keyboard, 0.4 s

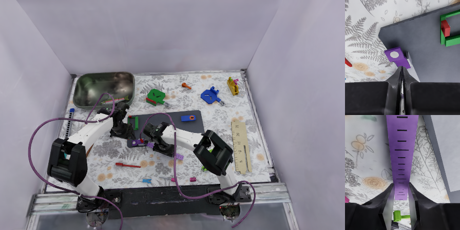R 3 945 292, 3 100 0, 37 -1 93, 24. L -201 901 360, 5 100 4, 21 -5 98, 0. Camera 966, 1 88 48, 100 -1 0

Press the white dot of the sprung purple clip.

R> x24 L> f1 w1
